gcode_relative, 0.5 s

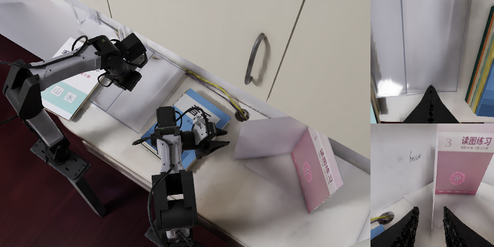R 304 -201 185, 68 -71 -16, -72 -70 1, 33. L 304 170 137, 21 -1 -98, 5 -100 2, 0. Camera -168 -391 1266, 37 26 -89, 58 -82 0

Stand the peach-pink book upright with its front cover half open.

T1 G91 G1 X-0.2 Y0.0 Z0.4 A0.0 B-0.2 C0.0 S34.2
